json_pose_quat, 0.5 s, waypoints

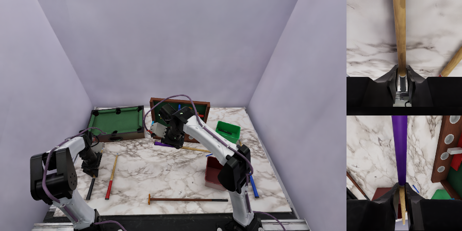R 328 -35 170, 14 21 -97, 98 -17 11, 13. L 257 395 18, -2 1 -100, 3 -100 -1, 13. Camera -96 -5 840, 68 -2 -73, -2 -100 1
{"right": {"position": [0.328, -0.035, 0.170], "rotation": [0.034, -0.754, -0.644, -0.124], "gripper": 0.013}, "left": {"position": [0.257, 0.395, 0.018], "rotation": [0.007, -1.000, -0.015, 0.008], "gripper": 0.013}}

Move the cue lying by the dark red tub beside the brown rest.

{"right": {"position": [0.235, 0.120, 0.110], "rotation": [0.043, -0.738, -0.656, -0.153], "gripper": 0.000}, "left": {"gripper": 0.000}}
